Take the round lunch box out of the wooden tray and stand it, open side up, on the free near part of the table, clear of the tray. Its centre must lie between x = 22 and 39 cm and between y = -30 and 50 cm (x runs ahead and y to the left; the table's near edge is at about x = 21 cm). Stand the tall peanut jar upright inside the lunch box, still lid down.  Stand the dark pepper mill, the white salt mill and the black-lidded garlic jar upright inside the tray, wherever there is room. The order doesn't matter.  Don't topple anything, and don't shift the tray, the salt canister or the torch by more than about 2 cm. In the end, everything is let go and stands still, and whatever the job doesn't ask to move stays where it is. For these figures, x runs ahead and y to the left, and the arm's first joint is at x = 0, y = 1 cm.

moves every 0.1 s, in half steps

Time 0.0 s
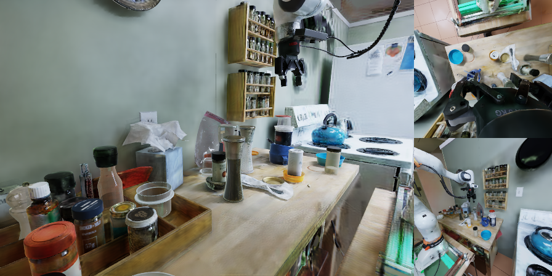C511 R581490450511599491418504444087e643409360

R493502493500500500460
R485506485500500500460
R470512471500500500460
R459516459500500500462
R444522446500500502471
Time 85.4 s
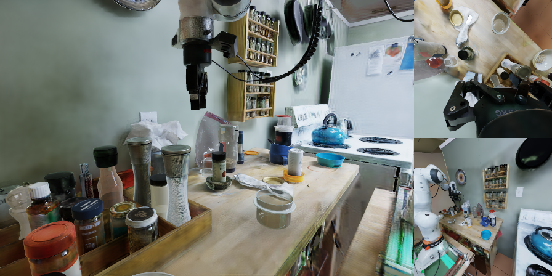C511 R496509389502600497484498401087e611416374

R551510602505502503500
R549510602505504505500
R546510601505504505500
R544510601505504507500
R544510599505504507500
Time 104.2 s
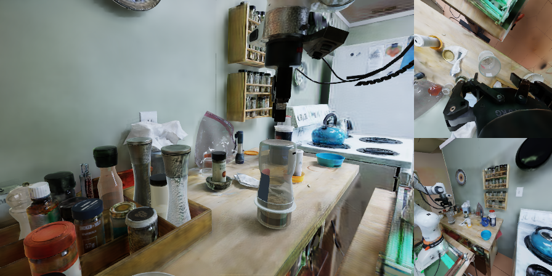C511 R540513363497600499476498403088e655415336

R515484505503498493500
R516494507501498494500
R516498507501498494500
R516498507501498494500
R511496506501496494500
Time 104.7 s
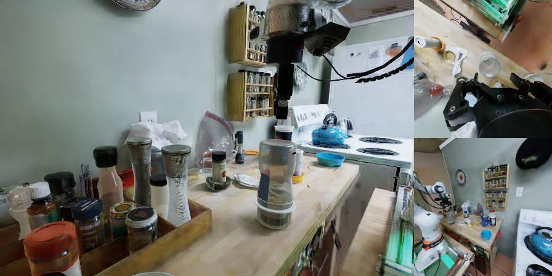C511 R541512363498600499476499403088e655415336

R507496505
R502496502
hold
hold
hold
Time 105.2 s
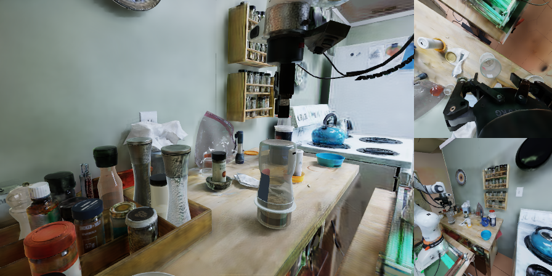C511 R542512364500600500477500403088e655415336

hold
hold
hold
hold
hold
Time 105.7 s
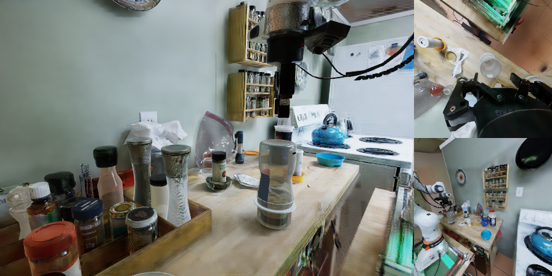C511 R542511364500600500477500403088e655415336

hold
hold
hold
hold
hold
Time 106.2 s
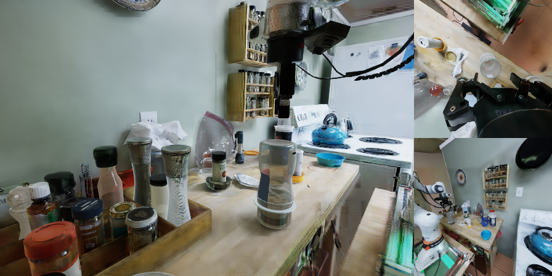C511 R542512364500600500477500403088e655415336

hold
hold
hold
hold
hold
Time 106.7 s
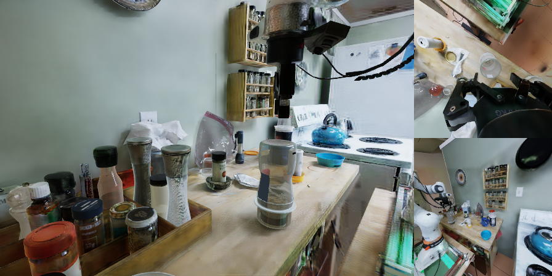C511 R542512364500600500477500403088e655415336

done
